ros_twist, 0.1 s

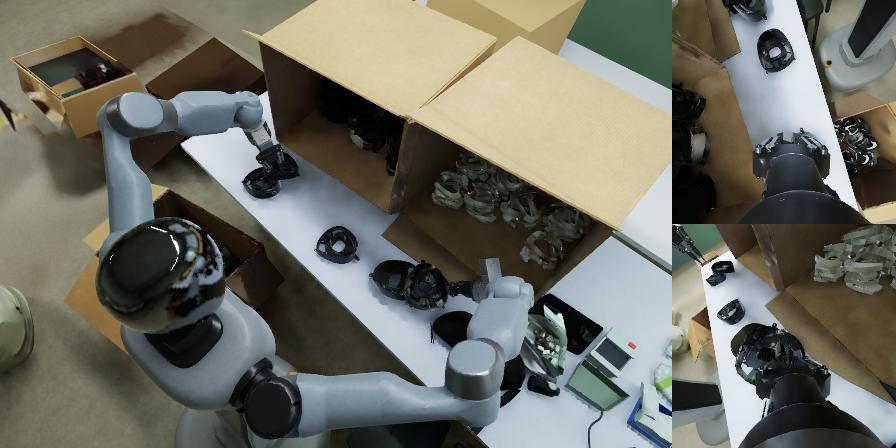R 585 -302 75, 14 53 -84, 77 -59 -25, 10. L 558 356 139, 13 -17 -98, -91 38 -18, 22. Camera -16 -362 1276, 40 33 -85, 63 -78 0

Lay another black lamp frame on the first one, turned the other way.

right_twist: {linear: {x: 0.009, y: 0.028, z: 0.130}, angular: {x: -0.01, y: 0.00, z: 0.06}}
right_gripper: {position: 0.000}
left_twist: {linear: {x: 0.076, y: 0.172, z: 0.031}, angular: {x: 0.95, y: 0.17, z: -0.75}}
left_gripper: {position: 0.023}
